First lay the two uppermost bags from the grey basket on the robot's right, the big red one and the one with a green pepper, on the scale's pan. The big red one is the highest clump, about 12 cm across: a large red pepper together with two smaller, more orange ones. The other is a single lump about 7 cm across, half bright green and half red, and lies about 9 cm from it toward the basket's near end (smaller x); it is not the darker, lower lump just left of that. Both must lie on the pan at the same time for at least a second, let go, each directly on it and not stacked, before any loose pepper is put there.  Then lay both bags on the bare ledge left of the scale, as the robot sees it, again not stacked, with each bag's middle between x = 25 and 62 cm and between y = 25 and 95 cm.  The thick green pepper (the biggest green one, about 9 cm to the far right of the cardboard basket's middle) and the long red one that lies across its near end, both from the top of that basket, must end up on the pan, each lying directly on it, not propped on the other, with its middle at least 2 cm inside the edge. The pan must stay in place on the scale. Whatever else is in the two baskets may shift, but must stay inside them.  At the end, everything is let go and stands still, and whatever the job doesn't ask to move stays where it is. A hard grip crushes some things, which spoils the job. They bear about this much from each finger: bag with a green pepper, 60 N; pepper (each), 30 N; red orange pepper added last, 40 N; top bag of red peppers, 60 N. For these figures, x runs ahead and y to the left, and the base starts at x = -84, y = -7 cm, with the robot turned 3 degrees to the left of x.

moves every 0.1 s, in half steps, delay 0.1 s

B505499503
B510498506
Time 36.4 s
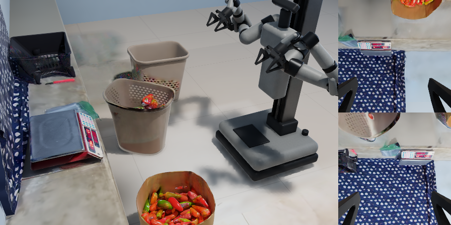C534 R557687732427561468540499408089e616711800 L604691618428564472536499407089e696711612

B515498508
B518497509
B519496509
B519496509
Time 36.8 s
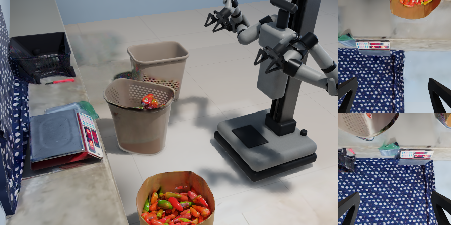C534 R553687729428561467541499409089e612711798 L602691616429564471537499407089e694711611

B519496509
B518496509
B518496509
B518496509
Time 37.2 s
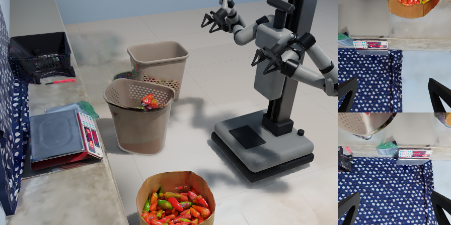C534 R548687726429561465543499410089e606711796 L599691614429564469539499408089e692711611

B519496509
B519496509
B519496508
B519496509
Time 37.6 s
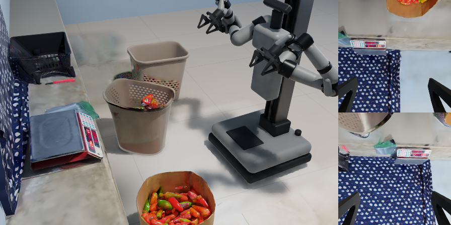C534 R543687723429561464545499411089e599711794 L596691611430564468541499409089e689711610

B519496509
B519496509
B519495509
B518495509
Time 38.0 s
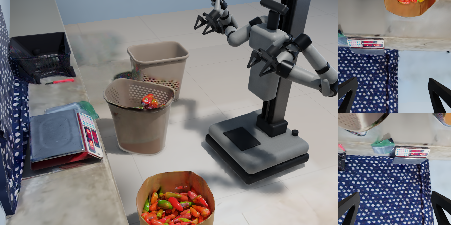C534 R538687719430561463547499412089e593711792 L594691609431564466543499410089e686711610

B518495509
B518496509
B519496509
B519496509
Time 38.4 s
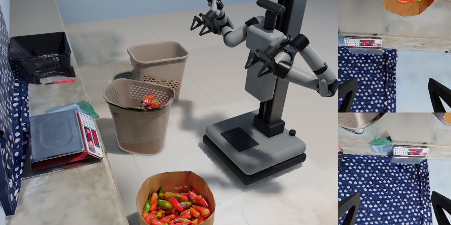C534 R533687716431561461548499413089e586711790 L591691607431564465544499410089e683711609

B519496509
B519496509
B518496509
B518496509
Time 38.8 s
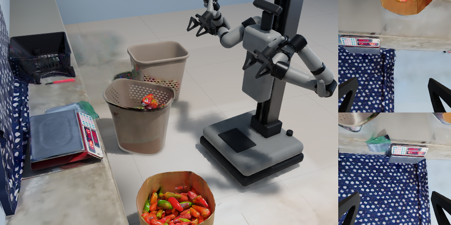C534 R528687712432561460550499413089e580711787 L588691604432564464546499411089e680711609

B518496509
B519496509
B519496509
B519495508
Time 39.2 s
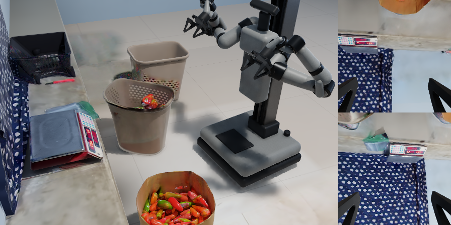C534 R524687709432561458552499414089e574711784 L586691602433564462548499412089e678711608

B519495509
B518495509
B518496509
B518496509
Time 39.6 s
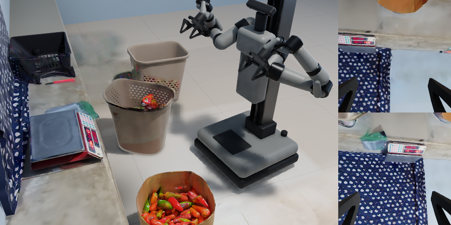C534 R519687705433561457553499416089e568711781 L583691599433564461550499413089e675711607

B519496509
B519496509
B519496509
B519496509
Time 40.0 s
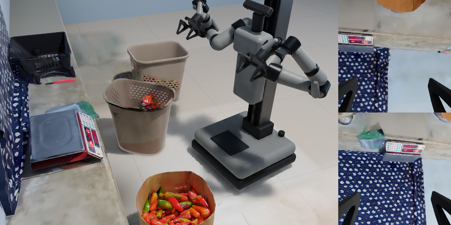C534 R514687701434561456555499417089e561711779 L580691597434564460551499414089e672711607

B518496508
B518496509
B518496509
B519496509
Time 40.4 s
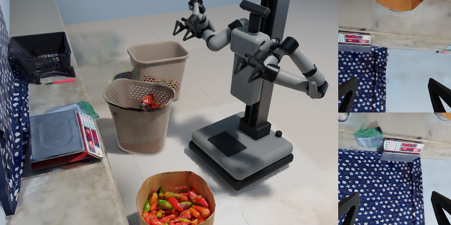C534 R510687697435561455557499418089e555711776 L578691594435564459553499415089e669711606

B519496509
B519496509
B519497509
B519497509
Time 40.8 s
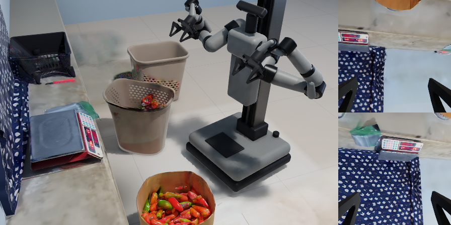C534 R505687693436561453558499419089e549711773 L575691592436564457555499416089e666711605

B519497509
B519497509
B519498509
B519498509
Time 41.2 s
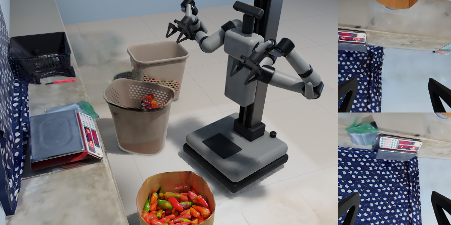C534 R500687690437561452560499420089e543711769 L572691589437564456556499417089e664711604

B519498509
B519498509
B519498509
B519498508
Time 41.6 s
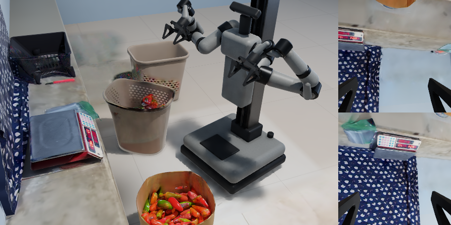C534 R496687685438561451562499421089e537711766 L570691586438564455558499418089e661711603

B519498509
B519498509
B519498509
B519499509
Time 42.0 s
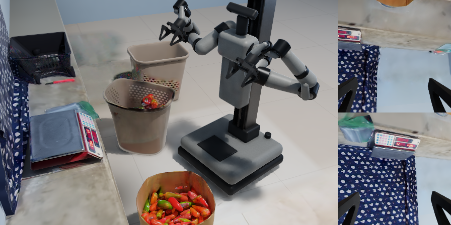C534 R492687681439561450563499422089e531711763 L568691584438564454559499420089e658711602

B519499509
B519499509
B519498509
B519498509
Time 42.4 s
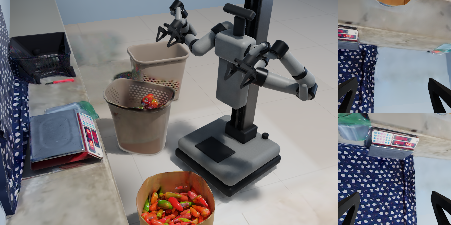C534 R488687677440561448565499424089e526711759 L566691581439564452561499421089e656711601

B519498509
B519498509
B519498509
B519498509
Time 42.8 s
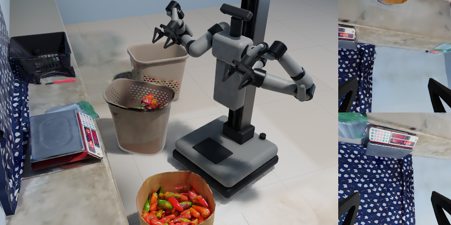C534 R484687672441561447566499425089e520711755 L563691578440564451563499422089e653711600

B519498509
B519498509
B519498509
B519499508
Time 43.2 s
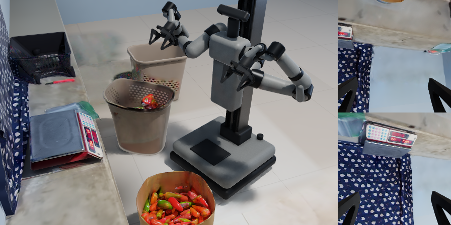C534 R480687668442561446568499426089e514711751 L561691575441564450564499423089e650711599

B519499509
B519499509
B519498509
B519498509
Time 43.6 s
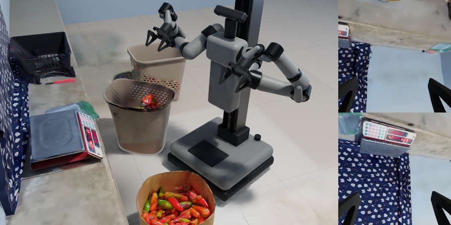C534 R476687663443561445569499428089e509711747 L559691572442564449566499424089e648711597

B519498509
B519498509
B519498509
B519498509
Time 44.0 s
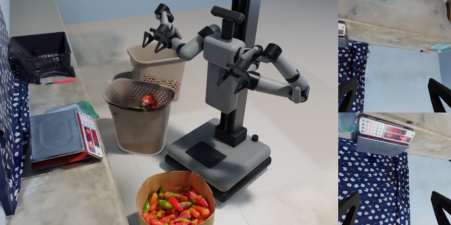C534 R472687658444561444570499429089e503711743 L557691569443564448567499426089e645711596

B519498509
B519498509
B519498509
B519498509
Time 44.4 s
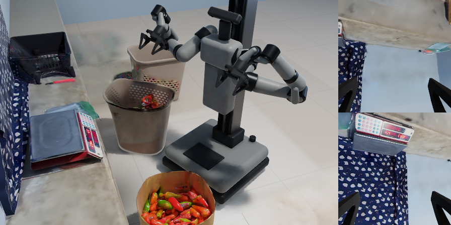C534 R468687653445561443572499430089e498711739 L555691566444564447568499427089e643711595

B519498509
B519498509
B520498509
B520498509
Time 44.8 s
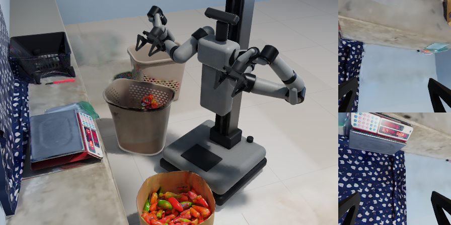C534 R465687649446561442573499432089e493711735 L553691562445564445570499429089e640711593

B520498509
B519498508
B519498509
B519498509
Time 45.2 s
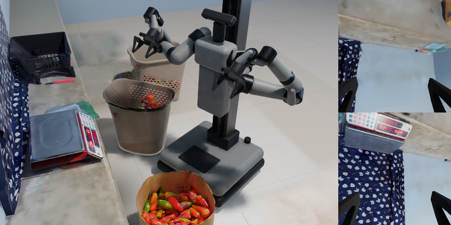C534 R461687644447561441574499433089e487711730 L551691559446564444571499430089e638711592

B519498509
B519498509
B514499506
B509500503
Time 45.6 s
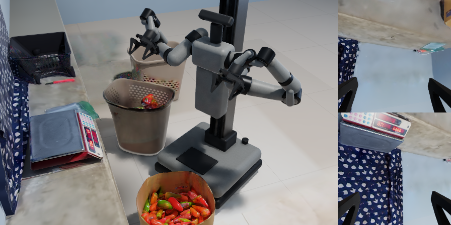C534 R458687639448561440576499435089e483711726 L550691556448564443573499431089e636711590

B505501501
hold
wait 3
R493512504500500494500
R485524508501500489500
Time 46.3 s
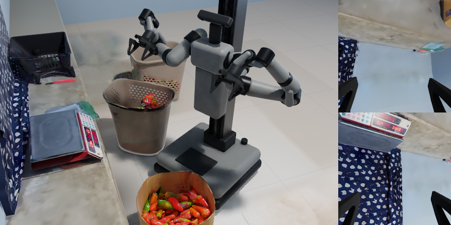C534 R457687637449561439576499435089e481711725 L549691555448564443573499432089e635711590

R463548509502502475500
R444562506501502462500e509496513
R430572503503504452500e496482511
R429578498508504445500
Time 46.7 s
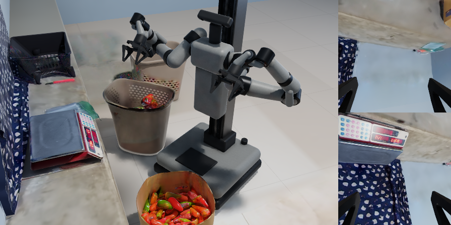C534 R448696639462570440573483434089e482711726 L549691555448564443573499432089e635711590

R432576499509508444500
R436566500508510445500
R441562499510512445500
R443560499512512447500
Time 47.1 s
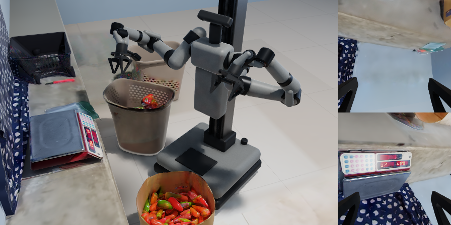C534 R433711639490583445556459428089e476706724 L549691555448564443573499431089e635711590

R449558503515516447500
R453556507516518449500
R455552510520520450500
R460550512523522453500
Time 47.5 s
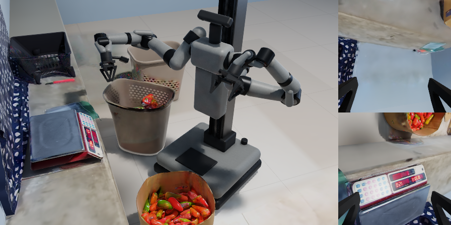C534 R423723640517586453529450419089e468699718 L549691555448564443573499431089e635711590

R466546516525524456500
R471542518527524458500
R477538523529526461500e474450470
R481530524532528464500e477438467
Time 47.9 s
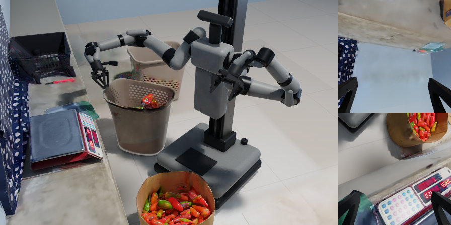C534 R416735645540584463497461408089e462692711 L549691555448564443573499432089e635711590

R486514523530530471500
R487514525533532474500
R499520535535532477500
R508528546538534477500
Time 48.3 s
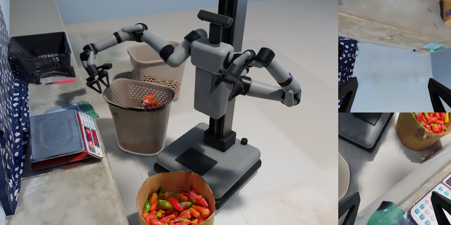C534 R414741651552581473469488406089e459682707 L549691555448564443573499432089e635711590

R513520542536534484500e504426486
R512512538533534489500e503404468
R515508548540536494500
R521512551541538498500
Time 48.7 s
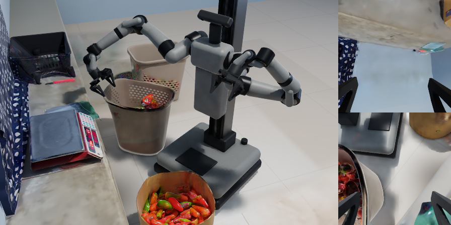C534 R418749662557580481446519418089e460670705 L549691555448564443573499432089e635711590

R530518559541538501500
R533518562541540504500
R536516565541542507500
R538516568539542511500
